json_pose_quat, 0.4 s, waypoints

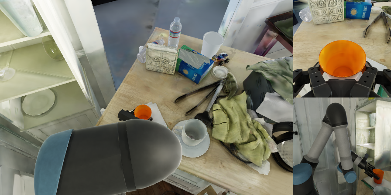R 476 -169 58, 43 -74 -52, -87 -50 0, 68. Camera 144 4 822, 45 -26 -85, -50 -87 0
{"arm": {"position": [0.476, -0.169, 0.058], "rotation": [0.246, 0.754, -0.437, 0.425], "gripper": 0.068}}

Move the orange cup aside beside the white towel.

{"arm": {"position": [0.486, -0.165, 0.081], "rotation": [0.247, 0.753, -0.436, 0.427], "gripper": 0.028}}
